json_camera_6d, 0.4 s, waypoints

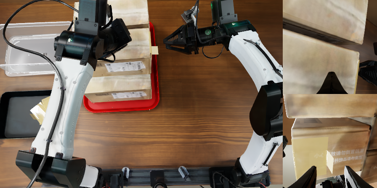R 87 -163 767, -95 11 29, 31 23 92, 34. L -50 -167 697, 37 -29 88, 79 -40 -47, 0. Camera 920, -2 -30 -95
{"right": {"position": [0.087, -0.163, 0.767], "rotation": [-0.038, -0.967, 0.253, 0.311, 0.229, 0.922], "gripper": 0.034}, "left": {"position": [-0.050, -0.167, 0.697], "rotation": [-0.485, -0.871, -0.081, 0.790, -0.397, -0.467], "gripper": 0.000}}

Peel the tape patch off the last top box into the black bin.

{"right": {"position": [0.070, -0.149, 0.769], "rotation": [-0.051, -0.948, 0.314, 0.302, 0.285, 0.910], "gripper": 0.034}, "left": {"position": [-0.048, -0.158, 0.702], "rotation": [-0.491, -0.865, -0.102, 0.793, -0.395, -0.464], "gripper": 0.000}}
